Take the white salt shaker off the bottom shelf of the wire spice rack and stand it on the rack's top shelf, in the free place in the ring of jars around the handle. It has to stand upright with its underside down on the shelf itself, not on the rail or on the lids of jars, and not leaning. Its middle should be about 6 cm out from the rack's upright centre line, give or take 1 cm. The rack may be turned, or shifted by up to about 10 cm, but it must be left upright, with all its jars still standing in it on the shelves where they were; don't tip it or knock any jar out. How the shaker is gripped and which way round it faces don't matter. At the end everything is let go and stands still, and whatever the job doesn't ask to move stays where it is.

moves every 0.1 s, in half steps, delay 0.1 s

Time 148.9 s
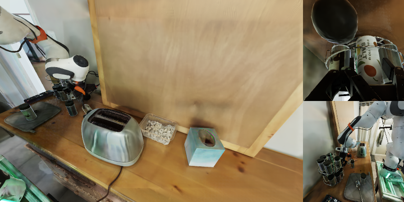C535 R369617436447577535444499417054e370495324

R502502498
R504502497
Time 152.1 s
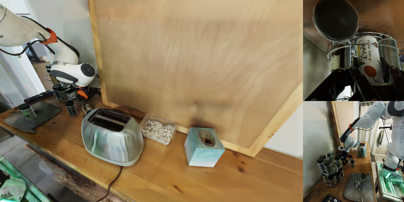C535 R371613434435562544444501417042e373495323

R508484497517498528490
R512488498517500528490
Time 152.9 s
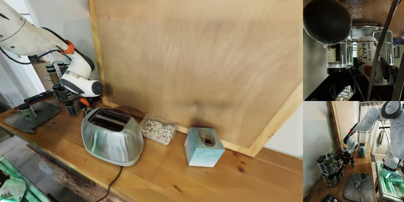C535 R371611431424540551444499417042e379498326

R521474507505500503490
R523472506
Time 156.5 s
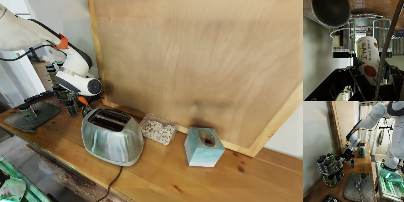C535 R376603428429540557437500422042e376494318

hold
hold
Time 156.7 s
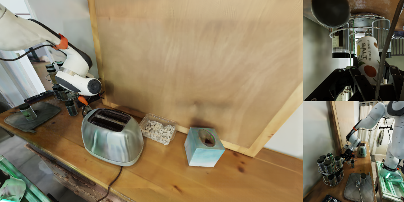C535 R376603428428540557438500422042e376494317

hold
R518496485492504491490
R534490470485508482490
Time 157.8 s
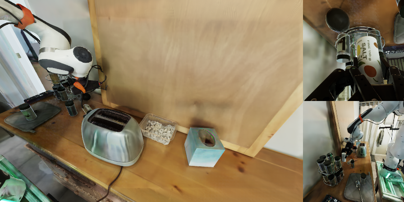C535 R385592419446571545434498425042e365489300

R480380503492510485490
R477386508497510492490
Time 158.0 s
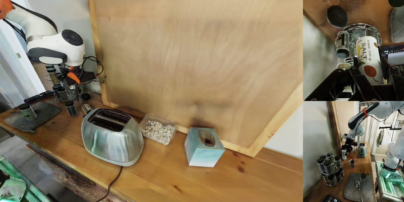C535 R384581419454578543431500427042e359489292

R461406524500510498490
R444422540498508500490
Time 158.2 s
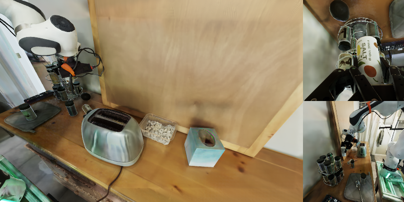C535 R383573419457578545429501430042e357489288

R430454558
R430478566
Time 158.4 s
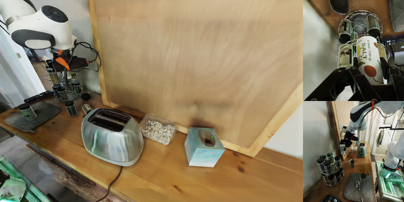C535 R378569421458578545427500431042e355490286

R447494561
R461512559
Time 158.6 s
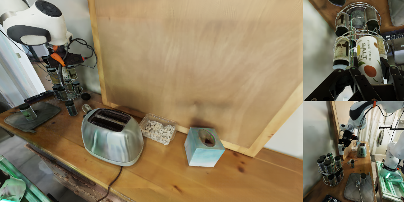C535 R373567424458579545427500431042e355490287

R472522555
R476524553
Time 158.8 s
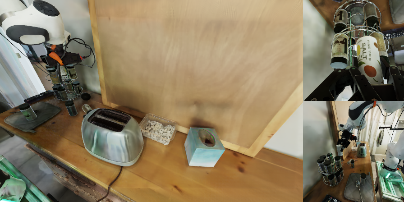C535 R371569426458579545427500431042e355489288

R479526548
R480522542
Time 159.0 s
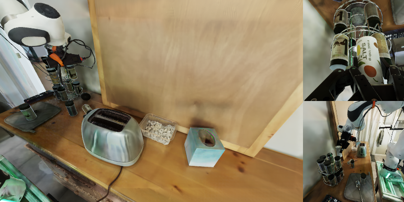C535 R370571428459580544427500431042e356489290

R484518537503500506490
R483514535505500505490
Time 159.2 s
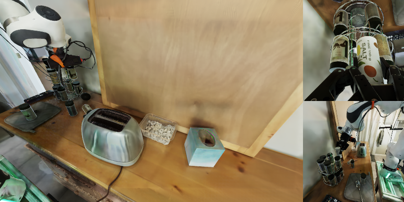C535 R370573428459580544427500431042e357489291

R485514533505498505490
R487516531505498503490
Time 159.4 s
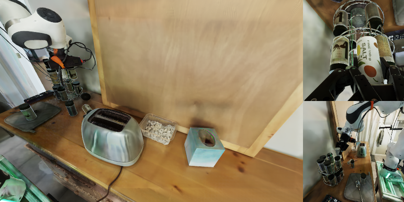C535 R369574429458580544427499432042e357489292

R486518529505498503490
R488514526507498503490
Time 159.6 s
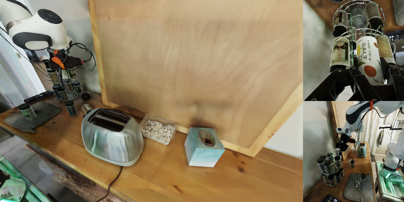C535 R369575430458580543427499432042e357489293

R488508524507496503490
R487506522507496503490
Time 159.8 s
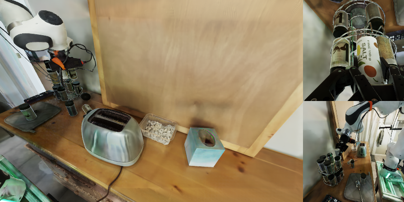C535 R369576430458580544427499432042e358489294

R489504522506496501490
R489502522506496501490
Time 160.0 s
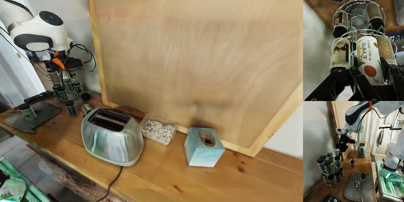C535 R369576430458580544427499432042e358489294

R489502522506496501490
R491502518
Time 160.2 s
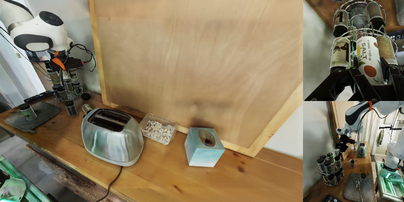C535 R369576431458579544427500432042e358489294

R494502515
R498498511
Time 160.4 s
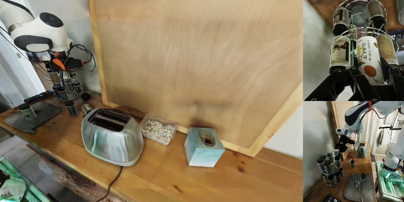C535 R368577432457579545428500431042e358489295

R499496508
R501496504
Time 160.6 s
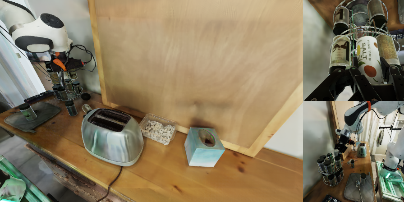C535 R368577432457578545428500431042e359489296

hold
hold
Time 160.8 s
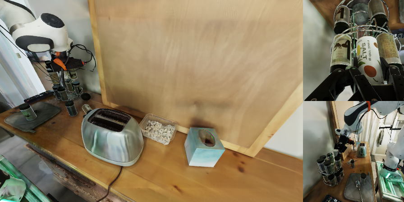C535 R368576433457578545428500431042e359489296

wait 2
R500504498
R500508500
R500512500
R500516500
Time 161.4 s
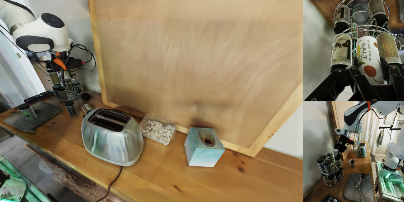C535 R368577433457578545428500431042e359489296

R500520500
R500522498
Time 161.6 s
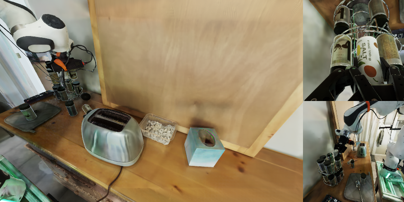C535 R368578433457578545428500431042e359489297

R500518498
R499520496
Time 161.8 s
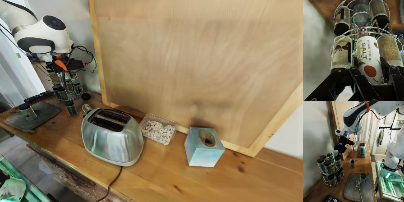C535 R368579434457578545428500431042e359489298

R499522494
R499522494
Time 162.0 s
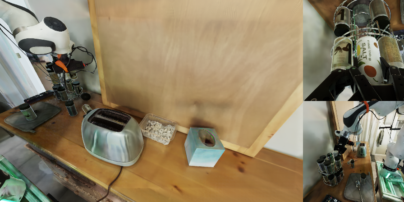C535 R368580434456578545428500431042e360489298

R499526492
R499526492
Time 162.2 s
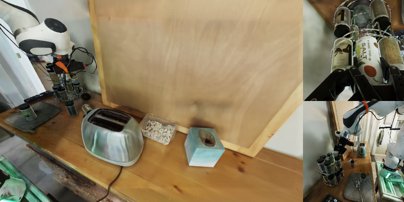C535 R368580434456578545428500431042e360489299

R499524492500500500490
R500522490
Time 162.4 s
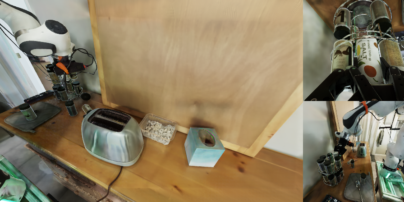C535 R368582434456578545428500431042e360489299

R500522490
R500522490
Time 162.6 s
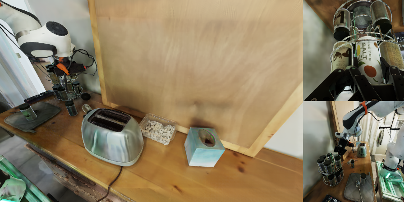C535 R368583434456578545428500430042e360489300

R500520490
R500520490
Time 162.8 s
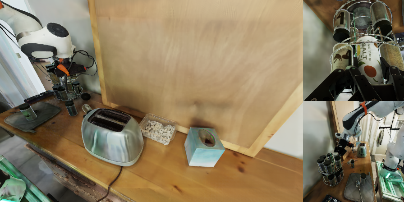C535 R368584434456578545428499430042e361489301

R500518490
R500514490
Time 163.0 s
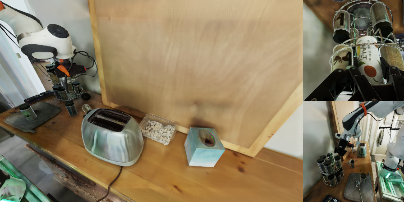C535 R368585434456578545428500430042e361489301

R500512490
R500512490
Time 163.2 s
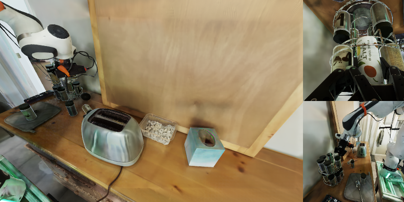C535 R368585434456577545428500430042e361489301

R500512490
R500512488
R500500500
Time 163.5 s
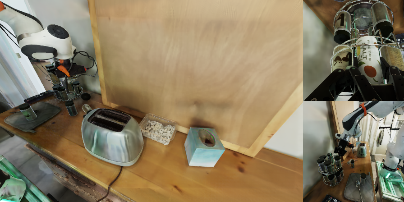C535 R368585435456577546428500431042e361489301

R500500500500500500490
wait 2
R500500500500500500514
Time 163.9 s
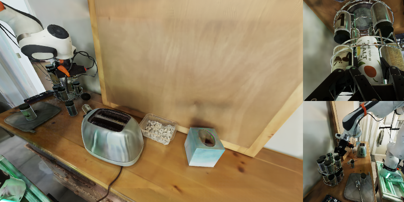C535 R368585435456577546428500431042e361489301

R500500500500500500509
R500500500500500500509
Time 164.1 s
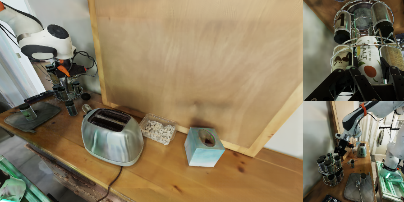C535 R368585435456577546428500431047e361489301

hold
hold
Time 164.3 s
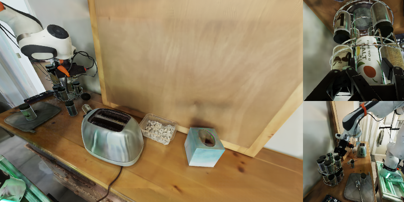C535 R368585435456577546428500430051e361489301

hold
hold
hold
